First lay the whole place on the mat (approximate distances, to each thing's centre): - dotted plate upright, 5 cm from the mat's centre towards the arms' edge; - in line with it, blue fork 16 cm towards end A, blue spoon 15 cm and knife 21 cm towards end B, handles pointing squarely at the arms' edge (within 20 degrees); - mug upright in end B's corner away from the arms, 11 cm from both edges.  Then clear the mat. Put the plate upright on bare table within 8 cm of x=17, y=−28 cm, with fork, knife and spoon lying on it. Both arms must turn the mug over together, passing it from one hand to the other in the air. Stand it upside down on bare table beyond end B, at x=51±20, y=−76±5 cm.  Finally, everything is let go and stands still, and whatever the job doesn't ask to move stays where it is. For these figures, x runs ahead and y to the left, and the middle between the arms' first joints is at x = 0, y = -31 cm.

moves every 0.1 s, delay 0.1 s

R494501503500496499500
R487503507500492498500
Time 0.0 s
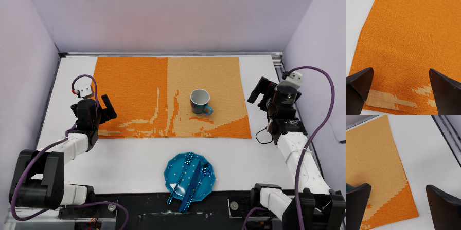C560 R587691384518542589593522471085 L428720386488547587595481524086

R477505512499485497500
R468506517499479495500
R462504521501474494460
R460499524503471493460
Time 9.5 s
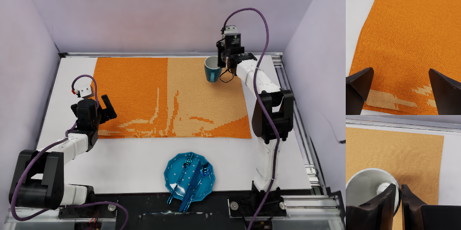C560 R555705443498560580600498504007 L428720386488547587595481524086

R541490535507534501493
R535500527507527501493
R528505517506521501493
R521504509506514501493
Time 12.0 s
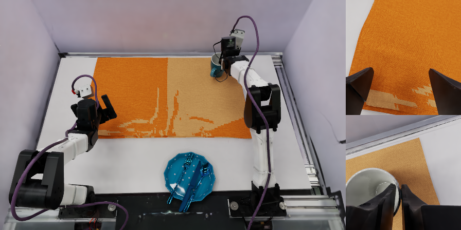C560 R566718455526554580595502468008 L428720386488547587595481524086

R503500499
R503500499
R503500499
R502500499
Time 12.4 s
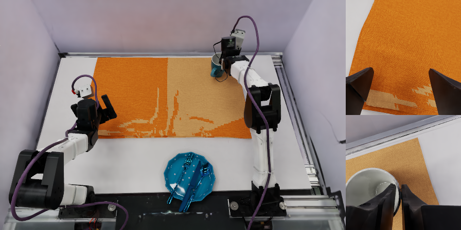C560 R567718455527554580595501468008 L428720386488547587595481524086

hold
hold
hold
R498500501
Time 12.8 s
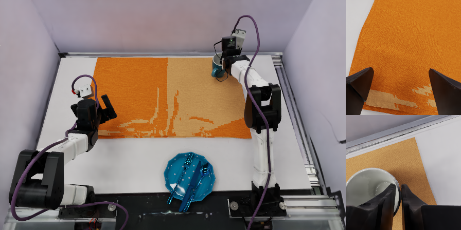C560 R568718455528555579594500467008 L428720386488547587595481524086

R497500501
R497500501
R497500501
R497500501
R497500501
R497500501
R498500501501499500529
R498500501501499500529
R497500501501499500525
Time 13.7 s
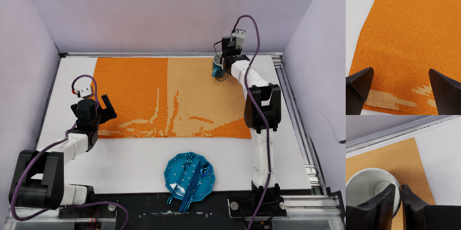C560 R568718455528555579595498467022 L428720386488547587595481524086

R497499501
R497498501
R497498501
R497498501
R496488498
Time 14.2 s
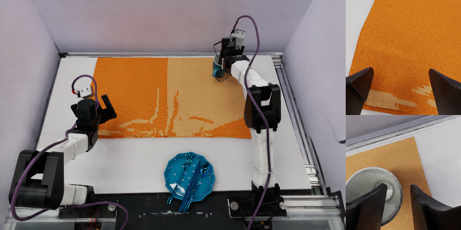C560 R568719455528555579595497468035 L428720386488547587595481524086

R495477495
R494456488
R493437481
R491431469501500504500
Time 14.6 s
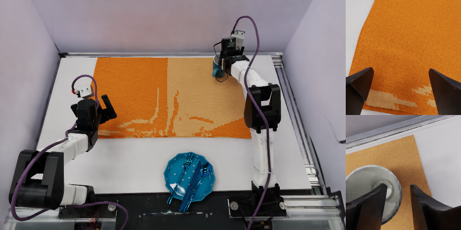C560 R568719453529558577595496468035 L428720386488547587595481524086

R490434476504500504500
R488442469504500506500
R487460462501499506500
R486483451496499507500
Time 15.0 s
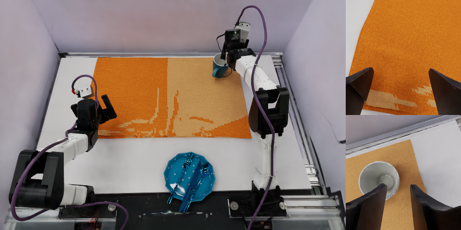C560 R567703447527555579595499468035 L428720386488547587595481524086

R485490448496498508500
R483490448497498510500
R484487461500498509500
R483485464501498510500
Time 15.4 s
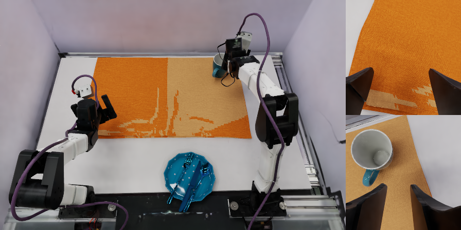C560 R566705432525562574595500468035 L428720386488547587595481524086

R483488462501497511500
R482492455500497511500
R483488465501497510500
R482485467502498510500
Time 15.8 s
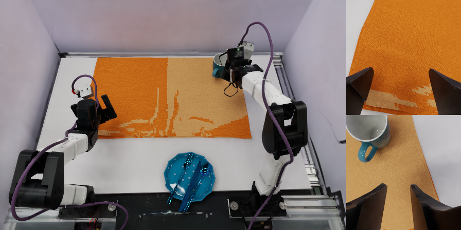C560 R564707417520567572595505468035 L428720386488547587595481524086

R482488465502497511500
R483495455499497511500
R485493464500498510500
R484490466501498510500
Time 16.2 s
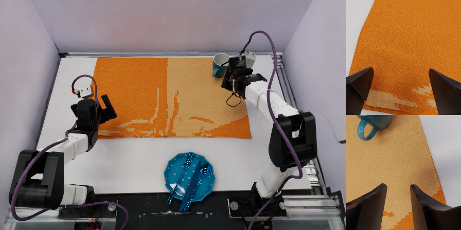C560 R562707407515569571595511469035 L428720386488547587595481524086

R483494462499498511500
R483500453497497511500
R485497462498497510500
R485497461498498510500
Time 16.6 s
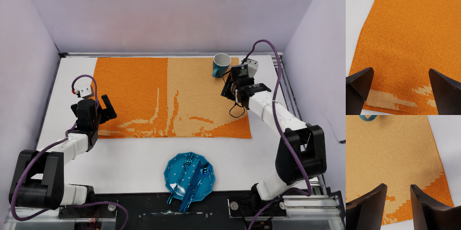C560 R560707396510570570594517470035 L428720386488547587595481524086

R485500458497498510500
R484504450495497510500
R486502459495497509500
R487501459496498509500
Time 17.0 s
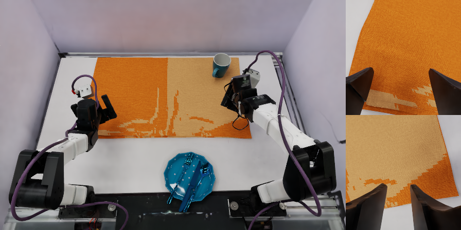C560 R558708386505572569593522471035 L428720386488547587595481524086

R487504457495498509500
R486508448493498510500
R487505457494498509500
R488504457494498509500
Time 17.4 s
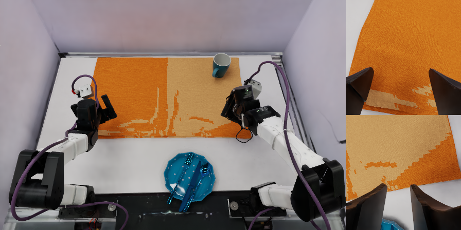C560 R556708373498574568592528472035 L428720386488547587595481524086

R488507455494498509500
R487510447492498509500
R489508456493498508500
R490507456493498508500
